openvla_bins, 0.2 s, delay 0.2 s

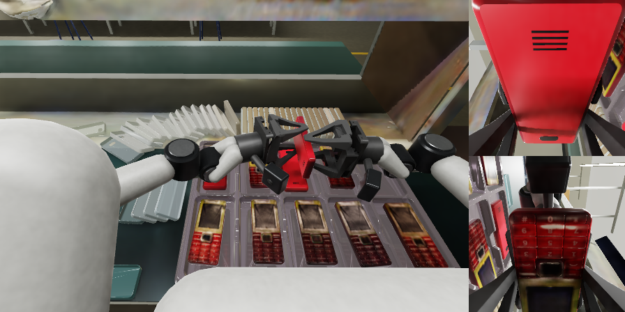R 144 -14 460, -100 -2 1, 1 -70 -71, 55. L 135 -37 483, 96 -18 19, -1 70 72, 55. Base. Camera 500, 0 -70 -72

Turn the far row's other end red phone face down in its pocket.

128 128 128 128 128 128 190 128 128 128 128 128 127 126 128 128 128
